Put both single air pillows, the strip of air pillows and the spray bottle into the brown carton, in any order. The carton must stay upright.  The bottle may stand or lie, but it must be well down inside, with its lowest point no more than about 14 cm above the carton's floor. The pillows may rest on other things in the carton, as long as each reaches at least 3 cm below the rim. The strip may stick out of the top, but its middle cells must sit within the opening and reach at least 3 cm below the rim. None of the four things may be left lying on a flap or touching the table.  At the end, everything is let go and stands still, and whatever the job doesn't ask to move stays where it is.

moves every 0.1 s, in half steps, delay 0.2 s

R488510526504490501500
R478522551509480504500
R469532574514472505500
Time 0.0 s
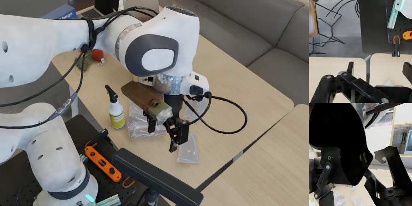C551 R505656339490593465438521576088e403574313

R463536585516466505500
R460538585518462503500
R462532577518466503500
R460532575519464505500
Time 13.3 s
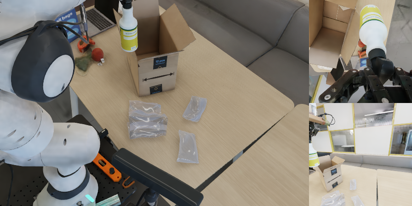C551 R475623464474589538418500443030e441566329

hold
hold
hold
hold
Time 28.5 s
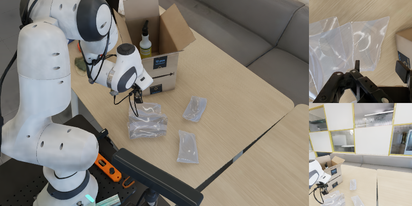C551 R486742452512598517503483598068e448588388

R506502505
R505502504
hold
hold
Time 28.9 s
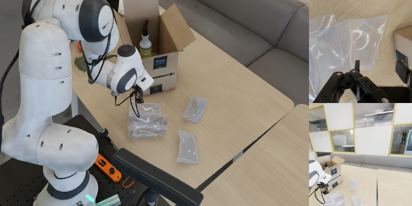C551 R487742453513597518502481598068e449588388

hold
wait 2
R512520501500502513500
R514522501501502516500
R534544501500504530500
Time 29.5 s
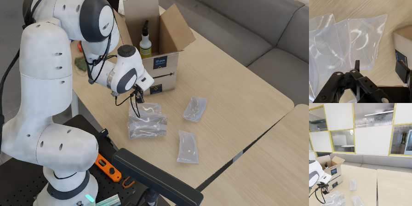C551 R487743453512597519502481598068e452589388

R535566504498502526500
R529584512497502523500
R517594518498500516500
R497592520499498512500
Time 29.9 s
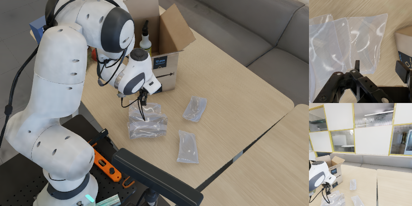C551 R493749453501598520507480598068e464594387

R487580520497498508500
R490564520
R494550518
R496540515
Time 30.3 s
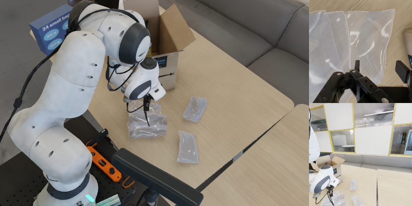C551 R492761455496598519508481598068e472603390

R497532510
R497528508
R496522505
R496522505
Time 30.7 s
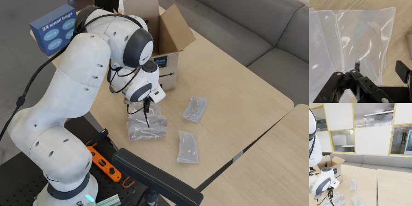C551 R492766457495598519509481598068e474608392

R495522504
R496518502
R496516502
R496512499
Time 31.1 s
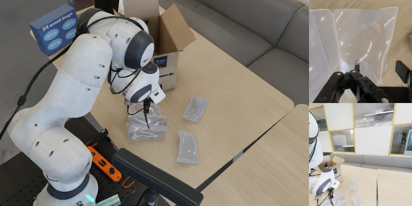C551 R492768457495598520509481598068e474610393

R496510499
R497510498
R495510496
R497510498
R498510496498498499460
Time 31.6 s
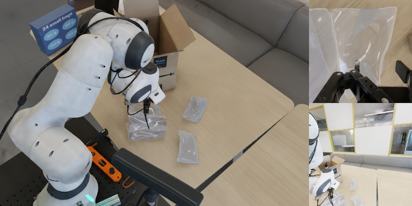C551 R492769458495598520508481598068e474611394

R500506497498500499460
R502504497500502500460
R503502500500502500460
R500500500500502500460
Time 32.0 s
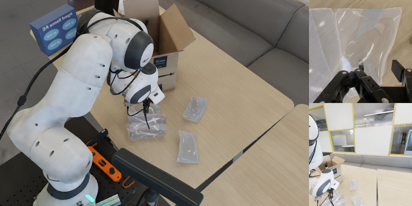C551 R492770457496598519506482598046e474611395

R500500500500502500463
R500500500500502500467
R500500500500502500467
R500500500500500500467
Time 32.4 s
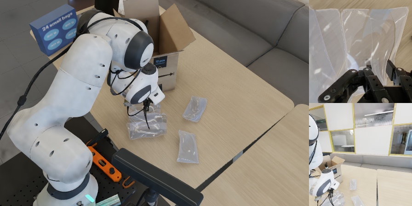C551 R492770457496598519507482598032e474611395

hold
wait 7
R501454496
R500406493
R503364477504496501490
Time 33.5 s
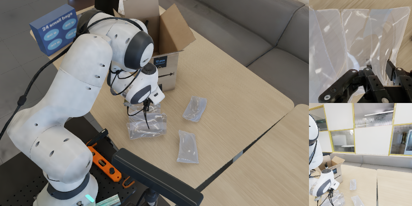C551 R492769458496598519507481598031e473609394

R501330456509492504490
R496358449506492505490
R498356426508488506490
R501354413508484506490
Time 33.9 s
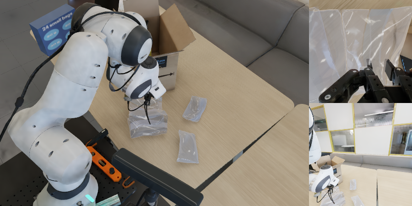C551 R494754459497597524506476597030e473601386

R500344407511482506490
R500376420508484503490
R503374414507484500490
R498374420507484500490
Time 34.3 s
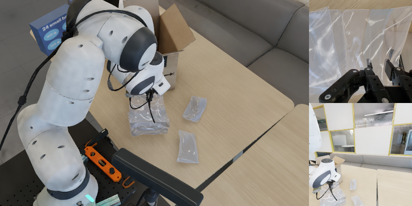C551 R496736452492595532503469595029e475588369

R494396432504486501490
R500394430504486498490
R498420436500488497490
R499412442502486497490
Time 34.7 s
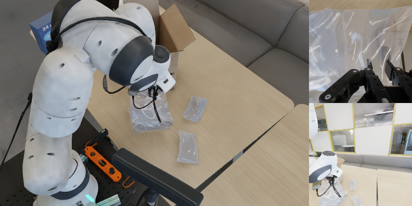C551 R497720447489592538499462592029e473579353

R498428446501486496490
R503426452501488496490
R503440452499488494490
R501460453496490495490e411468488
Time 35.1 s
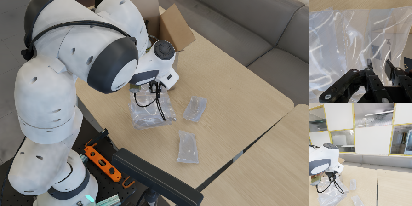C551 R497707444486589543495456590029e465573344

R501462456494490495490e439478471
R500464460492492497490
R505428471496492499490
R507396490497494500490
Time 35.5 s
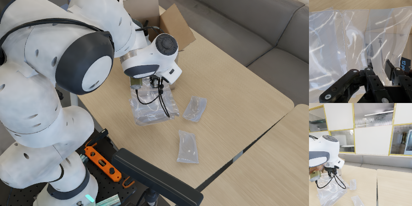C551 R498698442486588545491454588028e456569338

R507370508
R509358532
R509360547
R507370563
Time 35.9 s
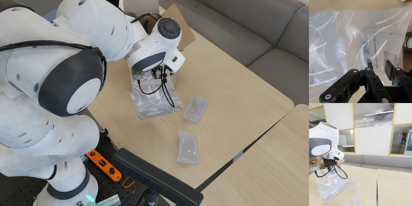C551 R499680443486588545488453588028e454568327

R509382574492500501490e489494537
R509394587490500500490e488490566
R509402597488500499490
R512412610488500499490
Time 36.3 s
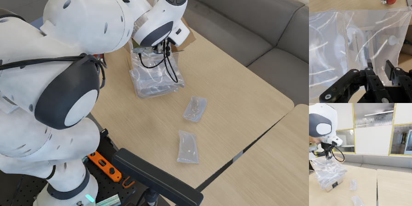C551 R500658454484586548489450586028e453568325

R514420621487500498490
R514430634488500496490
R513436645488500496490
R511466611488498493490
